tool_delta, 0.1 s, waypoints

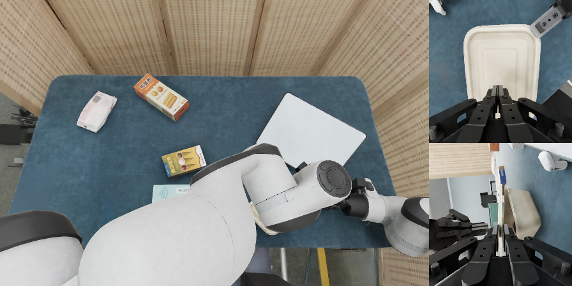R 324 765 103, -98 11 14, 10 99 -9, 6. L 209 726 90, -3 100 0, 67 1 -74, 1. Camera 839, 1 93 37, 100 -1 0

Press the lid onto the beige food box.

R501502499502500498494 L506503511499502501499
